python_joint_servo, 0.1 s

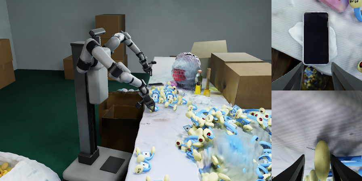R joints -62 14 -93 -86 -81 -23 -34, 398 90 32, 34 27 -90, -58 81 2, 40. L joints -48 96 -85 -68 109 15 -13, 193 687 125, 38 29 -88, 61 -79 1, 43. Camera 881 -1586 820, -33 88 -34, 94 35 0
right.servo_j([-1.085, 0.250, -1.625, -1.499, -1.407, -0.396, -0.596])
right.gripper.move(0.040)
left.servo_j([-0.843, 1.679, -1.479, -1.193, 1.902, 0.269, -0.233])
left.gripper.move(0.043)

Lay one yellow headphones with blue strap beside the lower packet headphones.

right.servo_j([-1.075, 0.245, -1.628, -1.493, -1.415, -0.397, -0.582])
right.gripper.move(0.035)
left.gripper.move(0.044)
